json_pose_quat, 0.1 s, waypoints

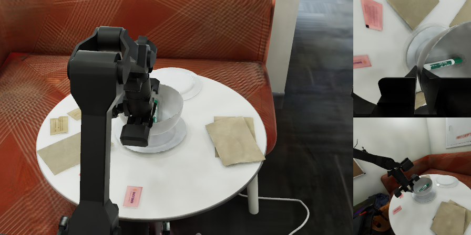R 422 -32 78, 24 -2 -97, 97 -7 24, 2. Camera -437 -162 790, 79 5 -62, 6 -100 0
{"arm": {"position": [0.422, -0.032, 0.078], "rotation": [0.090, 0.728, 0.675, 0.083], "gripper": 0.002}}

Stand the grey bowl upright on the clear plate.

{"arm": {"position": [0.420, -0.031, 0.077], "rotation": [0.092, 0.729, 0.673, 0.084], "gripper": 0.000}}
